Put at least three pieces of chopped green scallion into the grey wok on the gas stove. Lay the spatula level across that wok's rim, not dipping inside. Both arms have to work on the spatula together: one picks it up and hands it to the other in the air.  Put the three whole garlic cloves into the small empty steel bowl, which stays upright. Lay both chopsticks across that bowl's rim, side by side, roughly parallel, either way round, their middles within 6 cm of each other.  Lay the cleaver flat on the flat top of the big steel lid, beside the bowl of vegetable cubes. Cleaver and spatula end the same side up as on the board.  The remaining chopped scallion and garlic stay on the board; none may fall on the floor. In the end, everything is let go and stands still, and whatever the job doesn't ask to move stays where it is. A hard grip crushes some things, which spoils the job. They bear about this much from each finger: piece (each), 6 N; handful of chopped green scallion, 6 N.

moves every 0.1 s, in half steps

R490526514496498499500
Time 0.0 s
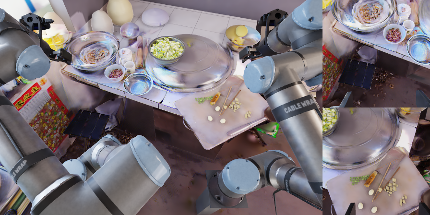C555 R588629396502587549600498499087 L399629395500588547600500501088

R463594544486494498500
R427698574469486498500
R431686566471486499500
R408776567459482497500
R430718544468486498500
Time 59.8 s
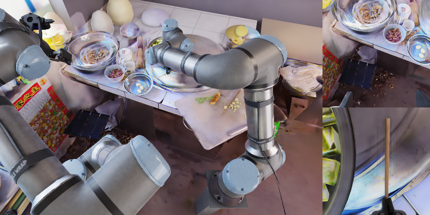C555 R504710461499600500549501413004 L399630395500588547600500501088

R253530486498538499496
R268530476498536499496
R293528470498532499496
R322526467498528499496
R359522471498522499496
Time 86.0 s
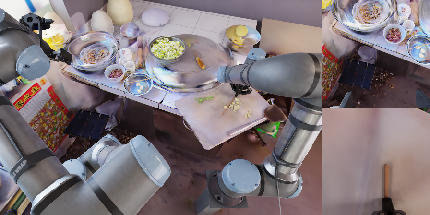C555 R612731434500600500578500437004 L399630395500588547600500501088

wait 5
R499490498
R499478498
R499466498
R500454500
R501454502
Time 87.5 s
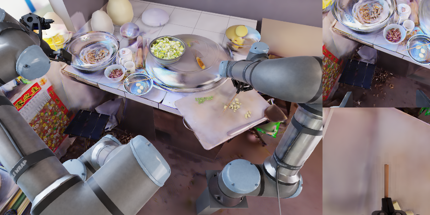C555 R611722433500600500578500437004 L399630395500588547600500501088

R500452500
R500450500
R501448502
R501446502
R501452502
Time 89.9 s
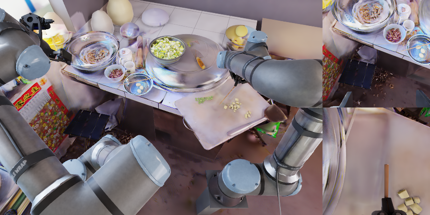C555 R604711439500600500575500434004 L399630395500588547600500501088

R326496593498526499496
R294496596500530500496
R263496597500532500496
R311498572500526500496
R292498565500528500496
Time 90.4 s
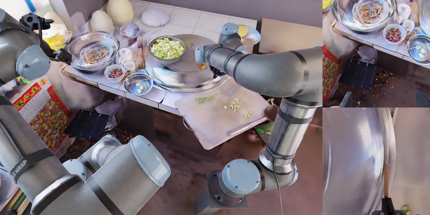C555 R575710452500600500564500423004 L399630395500588547600500501088

R272498557500530500496
R238500551500534500496
R287500537500526500496
R270502526500528500496
R259502513498530499496
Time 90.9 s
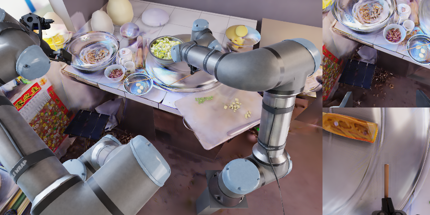C555 R541710460500600500552500414004 L399630395500588547600500501088

R235504500498532499496
R288504495498526499496
R283504484500526500496
R284504474500526500496
R278506464500526500496
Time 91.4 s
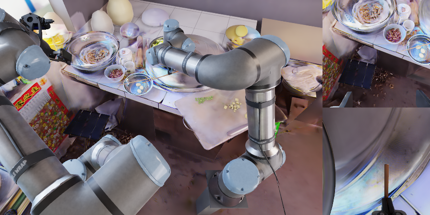C555 R507710459500600500539500408004 L399630395500588547600500501088

R284506457500526500496
R305506455500522500496
R340506457500518500496
R383506465500514500496
R426506476500510500496
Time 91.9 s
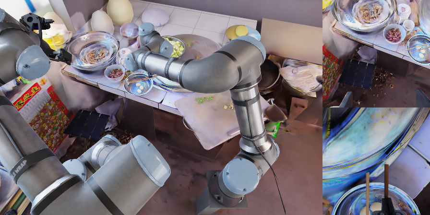C555 R480710453500600500528500404004 L399630395500588547600500501088

R457504484
R477504492
R489504495
R494504498
R496504499
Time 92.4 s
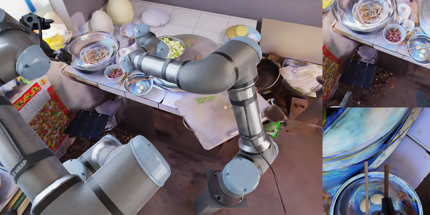C555 R476710451500600500526500403004 L399630395500588547600500501088

R498504499
hold
hold
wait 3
R502510501
R504522501
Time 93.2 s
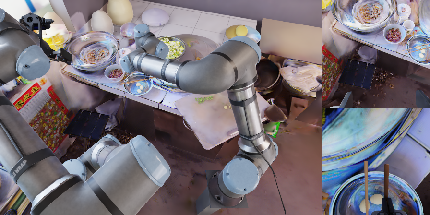C555 R476711451500600500526500403004 L399630395500588547600500501088

R506532502
R508542502
R510544503
R510546503
R508544500
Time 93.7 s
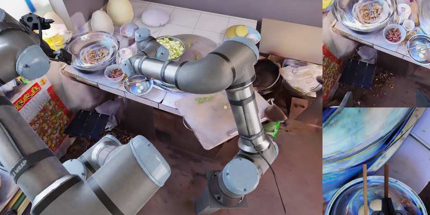C555 R476717452500600500526500403004 L399630395500588547600500501088

R506542500
R506530500
R504520501
R504512501498500499514
R502506501498500499512
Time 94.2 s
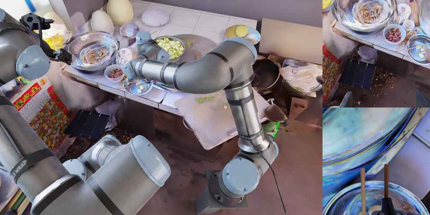C555 R477721452500600500526500403004 L399630395500588547600500501088

R502504501500500500512
R500502500500500500512
hold
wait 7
R500486500
R500474500
